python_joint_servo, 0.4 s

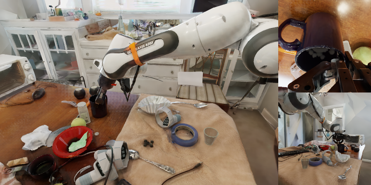R joints 8 64 -4 -54 25 140 -46, 875 124 88, 37 27 -89, -58 81 0, 9. Camera 384 532 507, 45 -73 -51, -85 -52 -1
arm.servo_j([0.132, 1.121, -0.066, -0.946, 0.442, 2.448, -0.798])
arm.gripper.move(0.009)

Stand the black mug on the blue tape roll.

arm.servo_j([0.136, 1.112, -0.069, -0.956, 0.443, 2.449, -0.794])
arm.gripper.move(0.000)
